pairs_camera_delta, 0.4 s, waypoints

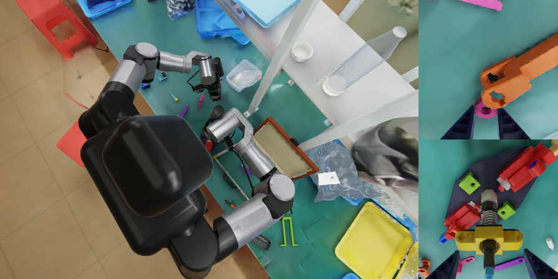R 10 -47 946, -12 6 99, -79 59 -13, 64. L 60 -240 1115, 21 24 95, 9 -97 23, 23. Camera 1044, 0 -23 -97

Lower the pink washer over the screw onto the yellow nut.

R: position x=+2 y=-1 z=-7 rotation rx=-0.1 ry=+0.0 rz=+0.4 grip=-2 | L: position x=+0 y=+0 z=+0 rotation rx=+0.0 ry=+0.0 rz=+0.1 grip=-23
